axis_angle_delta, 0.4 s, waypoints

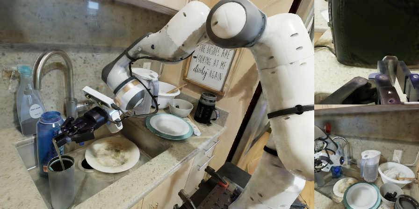R 517 383 289, -17 96 -22, 98 18 2, 18. Camera 39 533 652, 58 -71 -40, -71 -68 17

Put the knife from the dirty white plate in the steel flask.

position: 0.9 -0.5 -7.2; rotation: 0.32 0.79 -0.52 0.9; gripper: 0.0
